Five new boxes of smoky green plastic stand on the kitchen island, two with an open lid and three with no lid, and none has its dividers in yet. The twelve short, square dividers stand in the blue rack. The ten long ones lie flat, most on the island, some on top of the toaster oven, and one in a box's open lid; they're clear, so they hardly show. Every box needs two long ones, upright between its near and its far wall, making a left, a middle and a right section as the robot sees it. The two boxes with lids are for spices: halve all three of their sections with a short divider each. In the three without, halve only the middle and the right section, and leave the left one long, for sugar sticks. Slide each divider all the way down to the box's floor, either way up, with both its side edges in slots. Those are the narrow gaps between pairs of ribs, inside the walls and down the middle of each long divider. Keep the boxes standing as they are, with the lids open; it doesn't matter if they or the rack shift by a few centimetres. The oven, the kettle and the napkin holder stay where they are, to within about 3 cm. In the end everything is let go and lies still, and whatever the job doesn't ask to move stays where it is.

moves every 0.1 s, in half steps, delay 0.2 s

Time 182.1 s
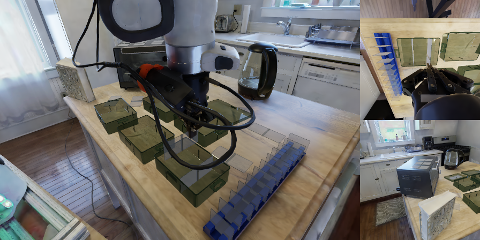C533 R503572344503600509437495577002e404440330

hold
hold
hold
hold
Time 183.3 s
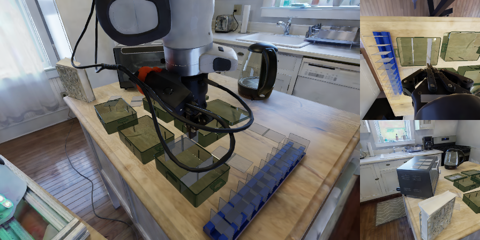C533 R503572344504599509436495577002e404440329

R504506499
R504506499
R504506499
R504506499
R504504499
hold
R504498499
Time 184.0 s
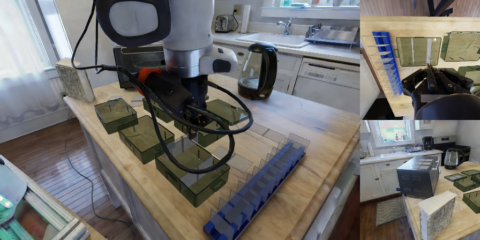C533 R503573344504600509436496577002e404441330

R504496501
R504496501
R502498501
hold
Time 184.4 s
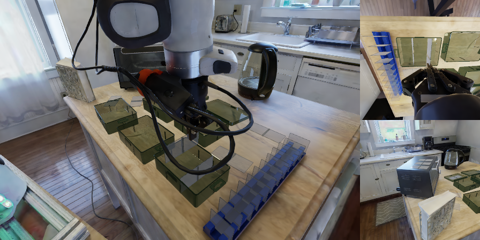C533 R504573344504600509436496577002e405441330

hold
hold
R500502500
R500504500
R500504500
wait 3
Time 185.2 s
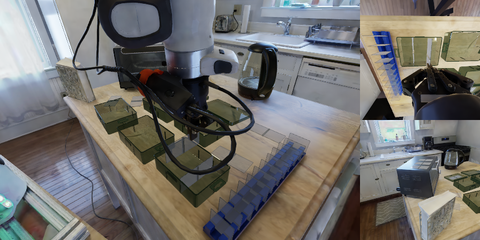C533 R504574344504600509436496577002e405441330

R500502500
R500504500
R500504500
hold
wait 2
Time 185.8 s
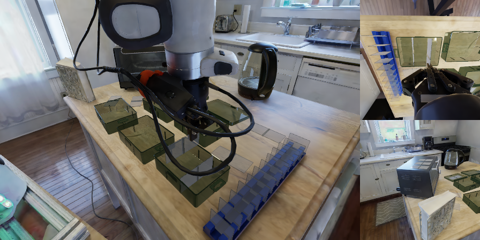C533 R504574344504600509436496577002e405441330

hold
R500502500
R500506500
R500508500
R500510500
R500512500
R499512497
R499514497
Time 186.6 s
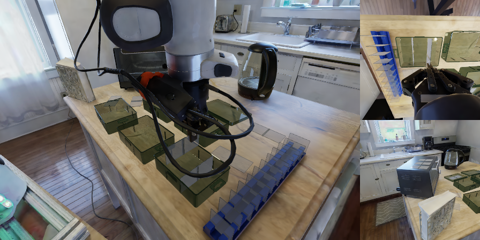C533 R504575344504600509436495577002e406441331

R499514497
R499510497
R499506497
hold
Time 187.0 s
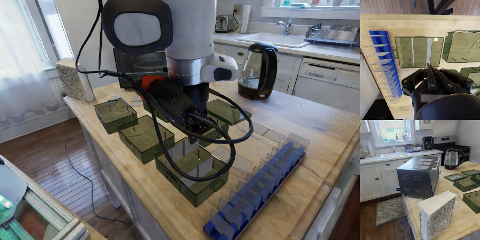C533 R504577344504600509436495577002e407442332

hold
hold
hold
R496500499
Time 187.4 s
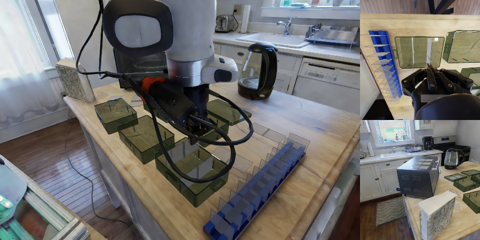C533 R504578344504600509436496577002e407442332

R496500501
R496500501
R496500501
R496500501
hold
hold
hold
hold
R497500501
R499502502
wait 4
R500504500
R500506500
R500506500
R501506498
R501504498
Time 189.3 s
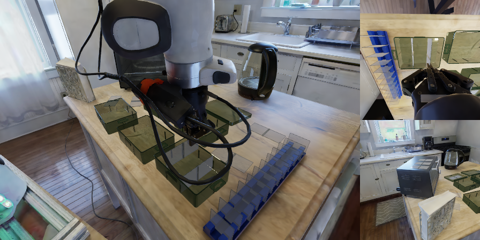C533 R503578344504599509436496577002e408442332

R503504499
R503504499
R503504499
R503504499
R503504499
R503504499
hold
R503504499
R502504501
R502504501
hold
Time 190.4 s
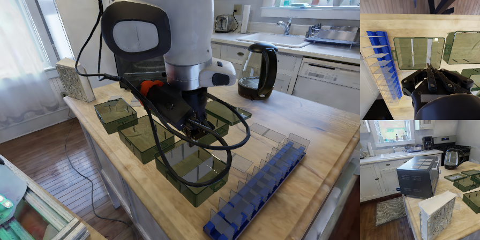C533 R503579344504600509436496577002e408442332

hold
hold
hold
hold
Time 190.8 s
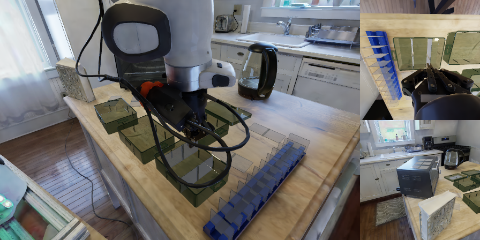C533 R504580344504600509436496577002e408442332

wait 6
R502502501
hold
hold
hold
hold
hold
R500502500
R500504500
R500504500
R500504500
R501506498
R501506498
R500506500
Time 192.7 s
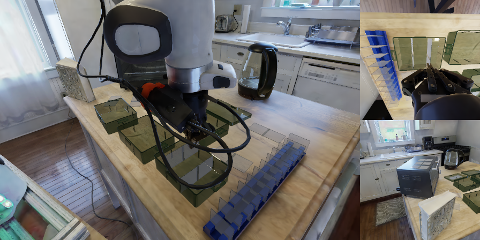C533 R504580344504600509436495577002e409443333

R500506500
hold
hold
hold
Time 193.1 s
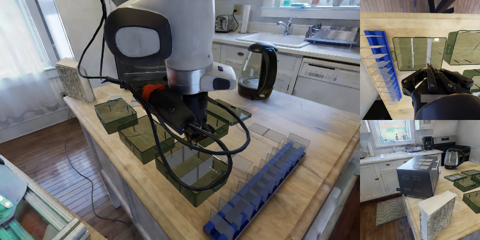C533 R504581344504600509436495577002e410443333

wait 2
R500504500
R500508500
R498514499
R498518499
R498520499
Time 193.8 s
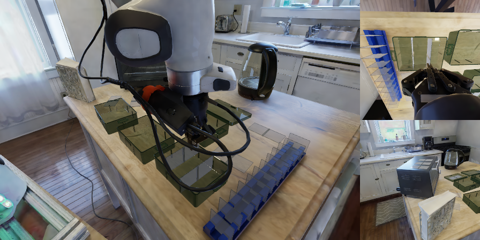C533 R504582344504599509436496577002e410443334

R498520499
R498518499
R498516499
R498512499
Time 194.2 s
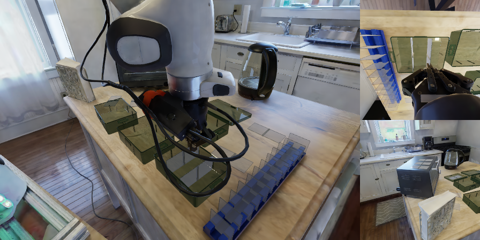C533 R504585344504600509436496577002e412444334

R498508499
R498504499500500500520
R500502500500500500520
R500500500500500500517
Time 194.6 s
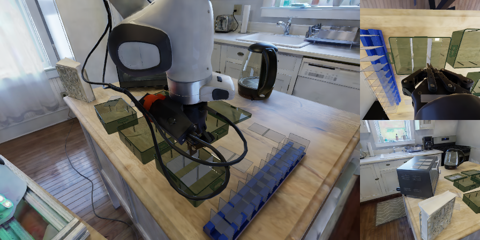C533 R504586344504600509436496577009e413445335

R500500500500500500508
hold
hold
hold
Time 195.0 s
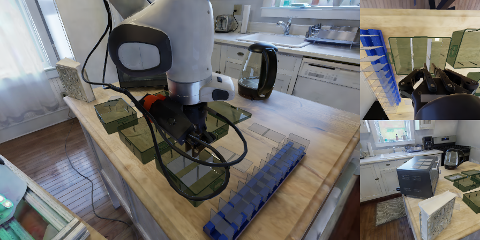C533 R504586344504600509436496577022e412445335

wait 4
R500490500
R500478500
R497450497
R494424494
R473416472
R452416453496502505500
R430440436496502507500
R413464426494502506500
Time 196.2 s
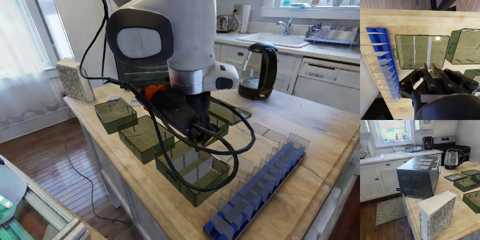C533 R505578341506599509435497576022e408442331

R408482426496504507500
R404492427496504507500
R406494428494504506500
R411494431494502504500
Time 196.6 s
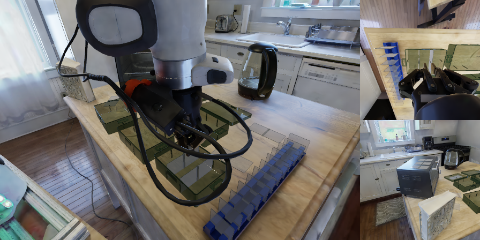C533 R497575330504600506435498576022e400439325

R413492432494502504500
R416492433
R423492439
R433492453497504501500
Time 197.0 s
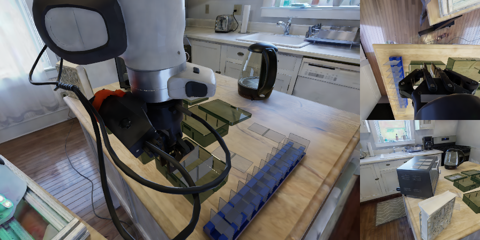C533 R487575319501600503435499576022e394438320

R442494465
R448496473
R453496476497502501500
R459498478
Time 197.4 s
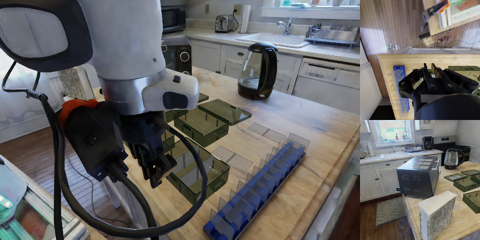C533 R481575312501600502435499576022e388437316

R464496482
R467498485
R467498485
R467498485
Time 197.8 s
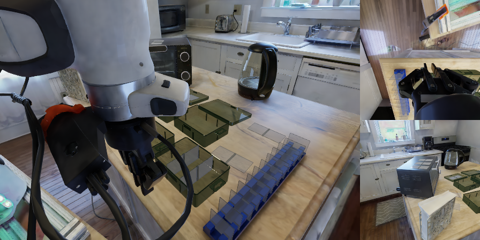C533 R478575309500600501435499576022e386437315

R469498486497502501500
R474496490
R477496495
R480496498
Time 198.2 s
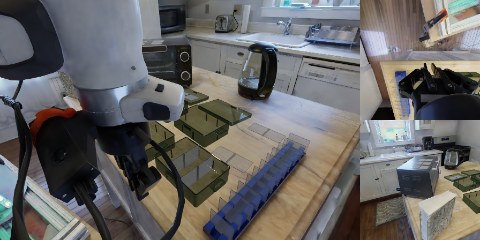C533 R476576306500600501435500576022e385437314

R479496500
R481496500
R481496500
R483496501
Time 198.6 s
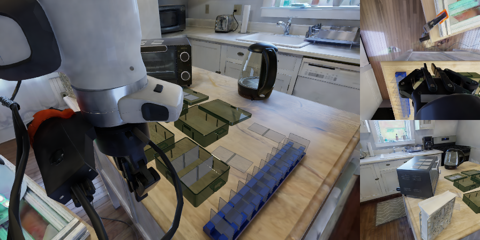C533 R475576306500600500435500576022e384437314

R487496502
R492496504
R496498505
R501500504
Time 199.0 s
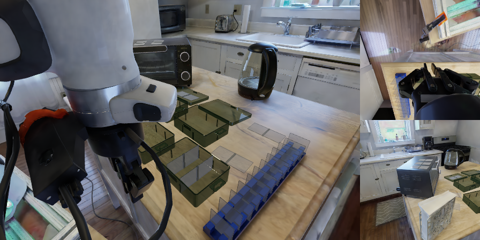C533 R473575306500600500436500577022e382437313

hold
hold
hold
R503502497
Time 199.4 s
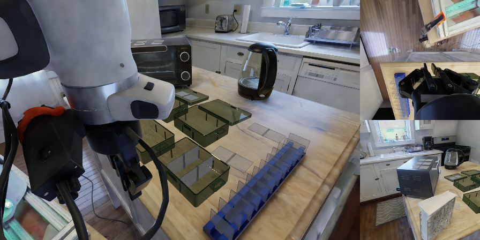C533 R473575307500600500436500577022e381437312

R503502497
R503502497
R503502497
R503502497
R503502497
R509502497500504500500
R516500497500510500500
R532500498500524500500
R544500500500536500500
R556500501500546500500
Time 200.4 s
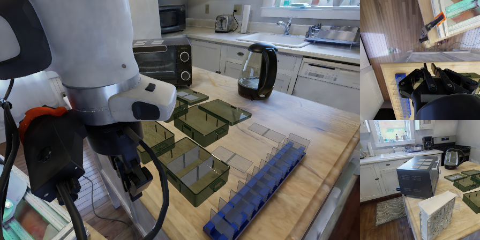C533 R474575306500600500439500579022e383437313

R564502504500550500500
R568502503502554501500
R568504505501554503500
R568504505501554503500
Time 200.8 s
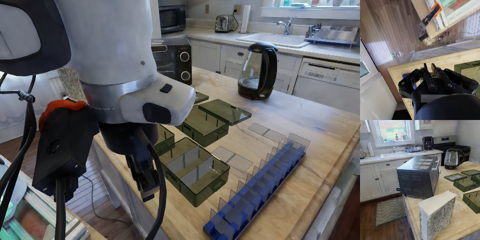C533 R482574305501600500460501592022e389437315

R570504506501554503500
R570506506501556503500
R570506506501556503500
R568506505501556503500
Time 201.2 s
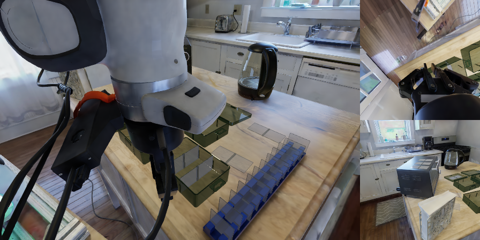C533 R491574305501600500487501599022e397438319

R570506506501556503500
R569506508502556501500
R569506508502556501500
R569506508502556501500
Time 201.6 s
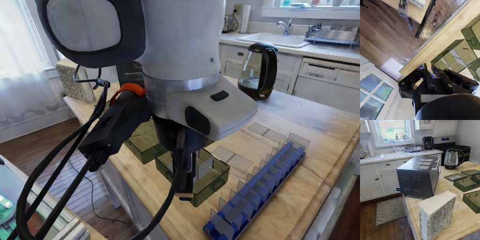C533 R500574304501600499515501599022e404440323

R568506505504556501500
R570506506504556501500
R568506503503554503500
R551508504501540503500
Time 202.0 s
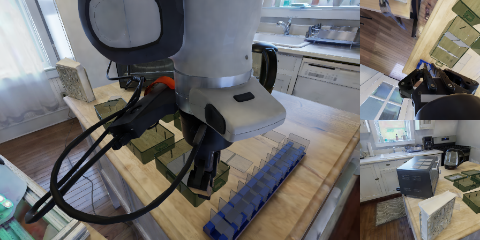C533 R509573305501600499542501591022e411443326

R547508503502536501500
R543508503502534501500
R539508502504534501500
R533506502504526501500
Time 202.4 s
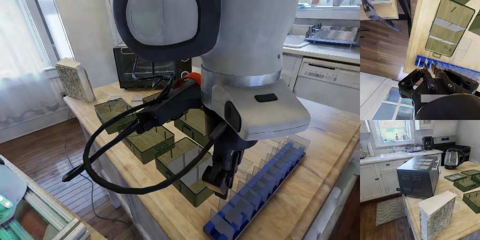C533 R516574305500600498559501581022e417446329

R529506501504522501500
R525506500504522501500
R525508502504522501500
R525508502504522499500
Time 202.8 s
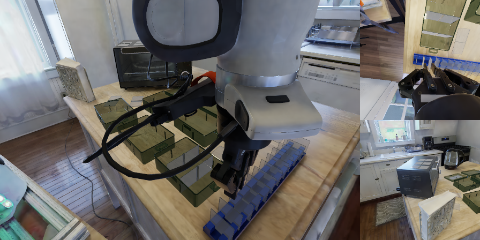C533 R520574305500600498568501574022e420448330

R525508502504520499500
R520508502504516501500
R514506502504512501500
R510504503504508501500
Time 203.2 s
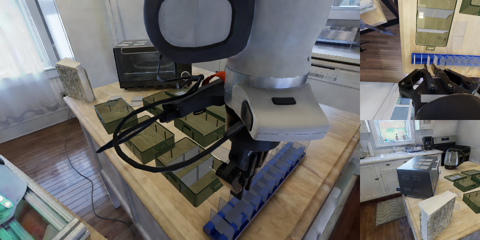C533 R523574304500600498574501567022e423450331

R506504502504506499500
R504504501
R503504503
R502502501
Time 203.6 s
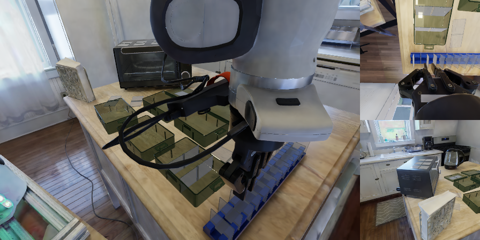C533 R524575305500600499575501566022e424451331

R502502501
hold
hold
R502512501
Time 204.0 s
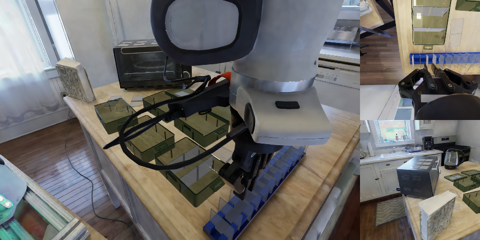C533 R524575305500600500577500564022e424451332

R505522504500500500500
R505532504
R506536502
R508536502
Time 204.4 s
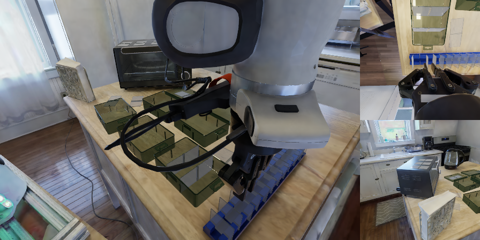C533 R524577305499600500577500563022e425452332

R510528503
R510522503
R510520503
R510520501
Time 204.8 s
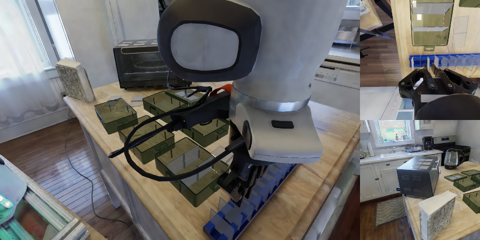C533 R524581305498600500578502563022e427454333

R510522501
R510520501
R508516501499498496492
R508510501499498496492
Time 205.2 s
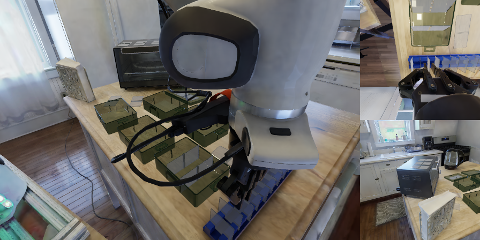C533 R524584305498600500578502563022e429455334

R510506501499498496495
R510502501500498494500
R510502501500498494500
R506502500
